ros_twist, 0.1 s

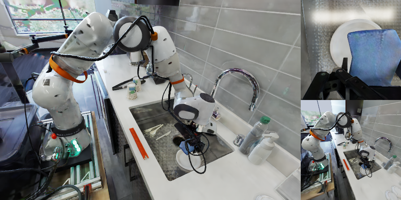R 571 -186 125, -1 2 -100, -5 100 2, 77. Camera 127 -585 811, 34 75 -57, 92 -38 5

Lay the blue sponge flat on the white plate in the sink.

twist: {linear: {x: 0.000, y: -0.003, z: -0.115}, angular: {x: 0.00, y: 0.00, z: 0.00}}
gripper: {position: 0.037}
